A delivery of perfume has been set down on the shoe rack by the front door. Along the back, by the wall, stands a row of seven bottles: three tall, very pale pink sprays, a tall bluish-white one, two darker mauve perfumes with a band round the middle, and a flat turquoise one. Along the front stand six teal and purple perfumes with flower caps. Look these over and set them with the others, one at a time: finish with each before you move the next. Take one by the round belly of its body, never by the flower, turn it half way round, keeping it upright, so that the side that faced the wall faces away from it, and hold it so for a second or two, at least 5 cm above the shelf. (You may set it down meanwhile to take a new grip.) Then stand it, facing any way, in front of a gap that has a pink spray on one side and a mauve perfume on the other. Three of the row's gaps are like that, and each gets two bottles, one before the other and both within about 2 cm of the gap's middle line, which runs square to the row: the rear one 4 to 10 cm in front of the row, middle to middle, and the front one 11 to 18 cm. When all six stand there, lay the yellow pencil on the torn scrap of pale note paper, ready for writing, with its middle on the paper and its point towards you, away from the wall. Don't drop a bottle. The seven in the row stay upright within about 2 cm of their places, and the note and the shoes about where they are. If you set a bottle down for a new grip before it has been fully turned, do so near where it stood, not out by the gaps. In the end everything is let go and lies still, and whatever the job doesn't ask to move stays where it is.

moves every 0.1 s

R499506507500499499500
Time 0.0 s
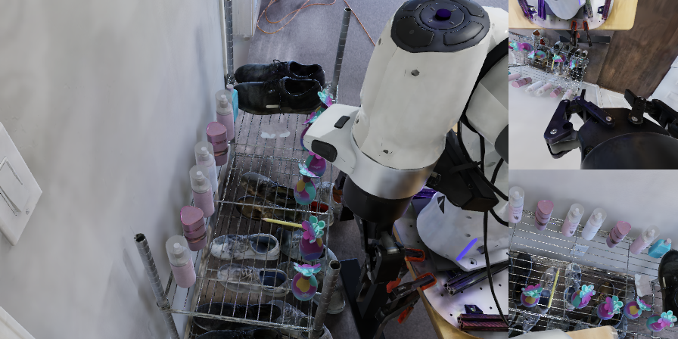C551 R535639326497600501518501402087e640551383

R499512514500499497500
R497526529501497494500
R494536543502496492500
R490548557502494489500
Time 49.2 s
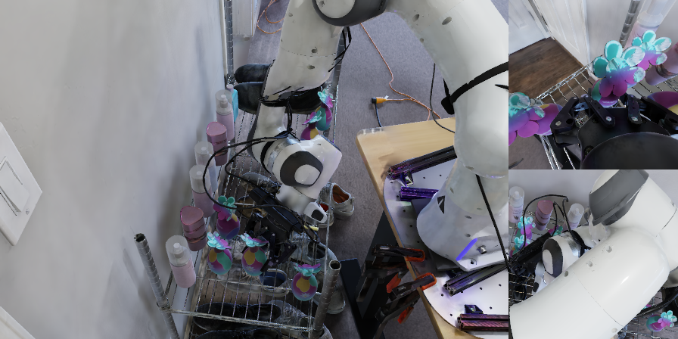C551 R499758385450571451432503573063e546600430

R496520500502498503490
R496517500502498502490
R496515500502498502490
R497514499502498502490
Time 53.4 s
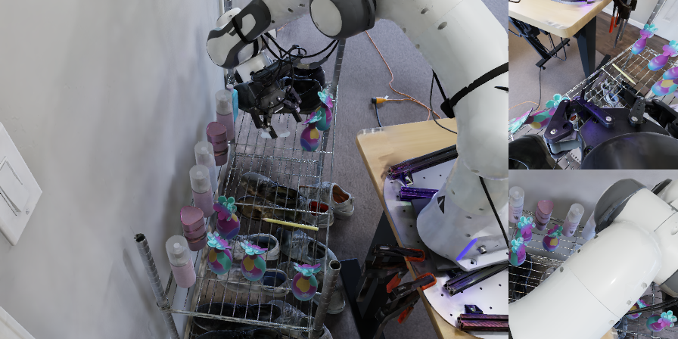C551 R524729473551571452429504430087e548605433

R507513578496454501500
R507515565496461501500
R506515554496466501500
R503513539496475501500
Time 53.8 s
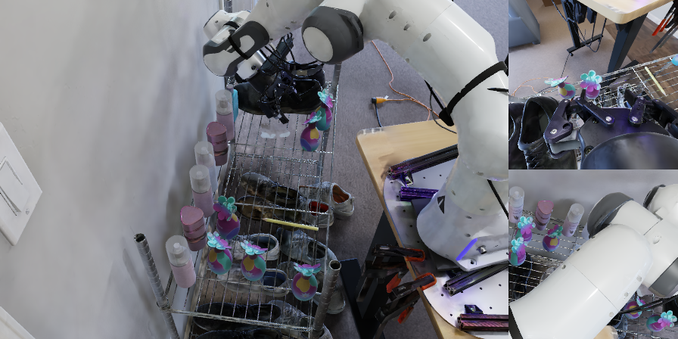C551 R530732492566570473459504409087e546616434

R499511529496481502500
R494508518497487503500
R491507511497491503500
R490506506497493503500
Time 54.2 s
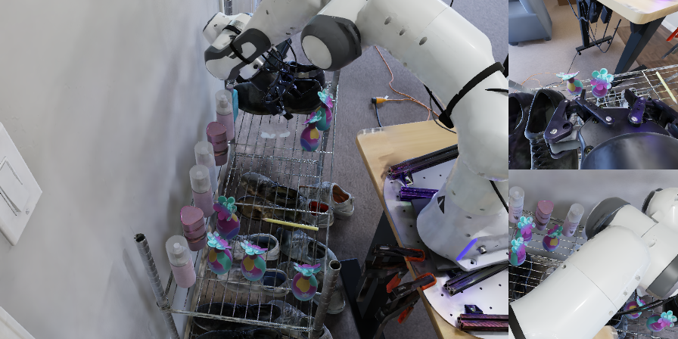C551 R531733497569569479468503405087e545619434

R490505504498494503500
R491505502498495503500
R491505502498495503500
R492505501498496502500
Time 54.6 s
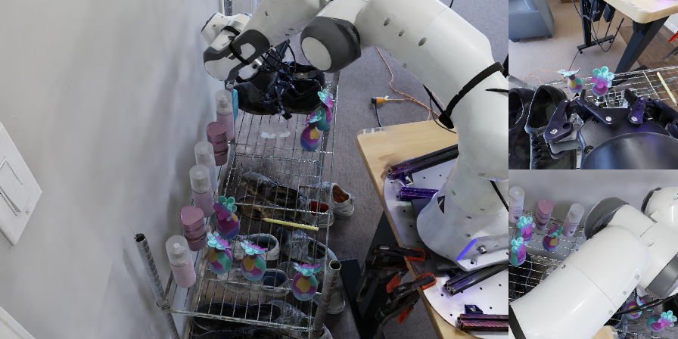C551 R530733498569570480471501404087e545620434

R495504501499498502500
R497503500
R499502500
hold
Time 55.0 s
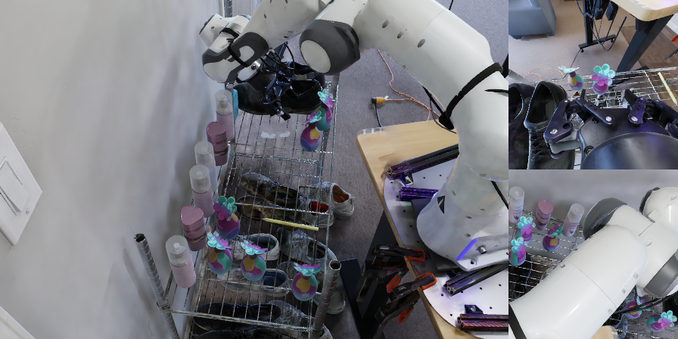C551 R529734498569570482473501404087e545621434

hold
R499500498
R499500498
R499500498
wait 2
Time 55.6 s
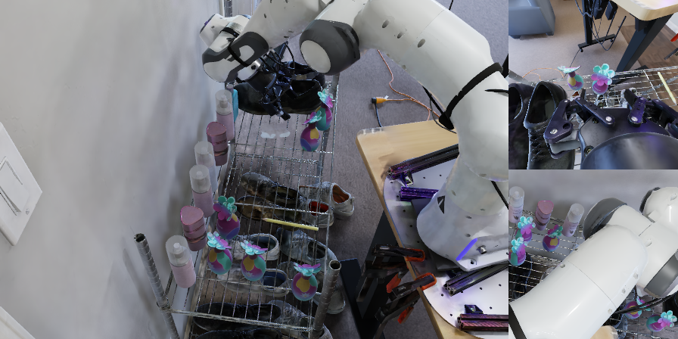C551 R529734498568571481473501404087e545621434

hold
hold
R505508498
R510516496
R520534493
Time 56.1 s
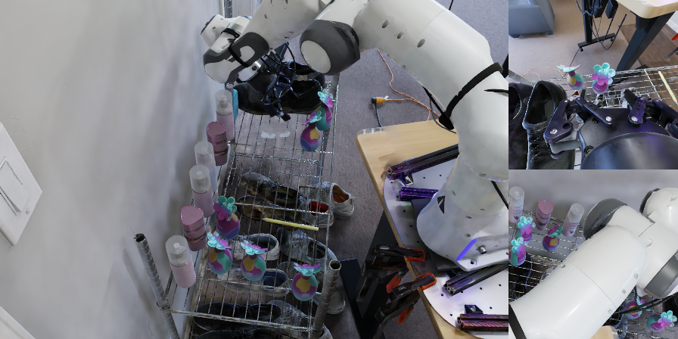C551 R529737498568571481473500404087e545622434

R530549489
R534555487
R534555487
R527544489
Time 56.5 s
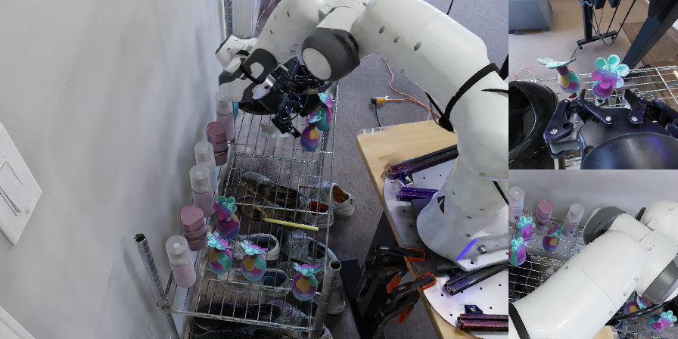C551 R538752496567571480473499404087e546626435

R521533491
R514521494
R509513495
R506508496
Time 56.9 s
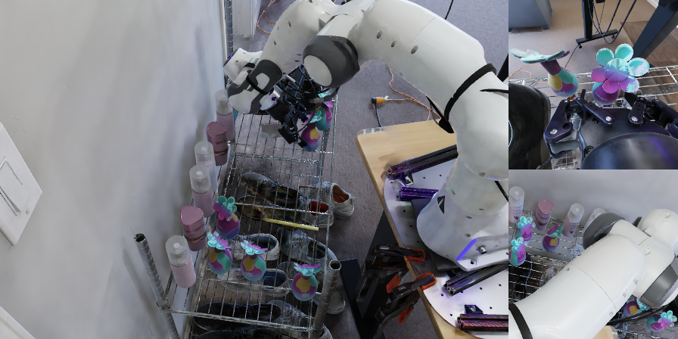C551 R542760494568571480474499404087e547630436

R505506496
R505504496
R504503496
R504503496
